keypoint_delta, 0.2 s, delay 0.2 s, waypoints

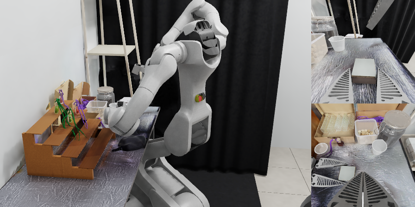R -126 700 1989, -47 88 8, 17 -1 99, 0. L -163 809 1905, 16 47 87, 98 -1 -17, 72. Base. Camera 831, 0 34 94, 100 0 0

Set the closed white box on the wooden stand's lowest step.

R500500499500501501500501501 L497476502496501499505502498 B500500500
